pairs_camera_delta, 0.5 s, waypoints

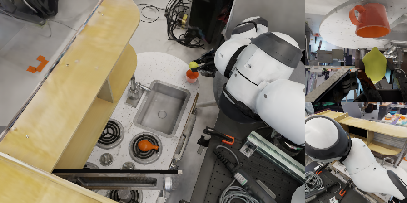R 181 -151 1179, -86 14 49, -14 86 -50, 36. Camera 1044, 0 -50 -87

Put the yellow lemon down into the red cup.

position x=-1 y=+12 z=+21 rotation rx=-0.2 ry=+0.0 rz=+0.1 grip=-36
